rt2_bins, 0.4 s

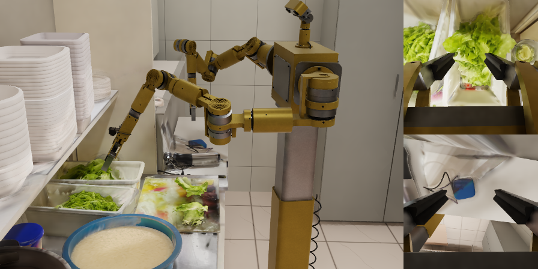R 364 -462 89, -1 1 -100, 0 -100 -1, 91. L 744 243 153, 51 -4 -86, -7 -100 0, 65. Camera 556 1836 842, -10 -93 -34, -99 10 0

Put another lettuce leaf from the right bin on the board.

0 128 128 128 128 128 128 0 138 131 115 128 128 128 74
